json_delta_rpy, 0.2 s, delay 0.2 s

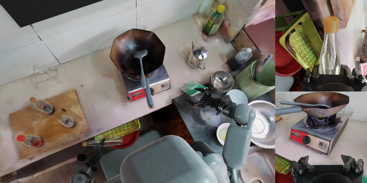R 293 -445 206, 73 33 -59, 40 -92 -2, 89. L 303 130 -1, 59 -63 -50, 36 -35 86, 54. Camera 93 -4 1312, 30 -15 -94, -45 -90 0

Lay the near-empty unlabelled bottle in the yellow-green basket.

{"left": {"position": {"x": -2.3, "y": -18.6, "z": -16.7}, "rotation": {"roll": -2.6, "pitch": 1.5, "yaw": 2.1}, "grip": 0.15}}
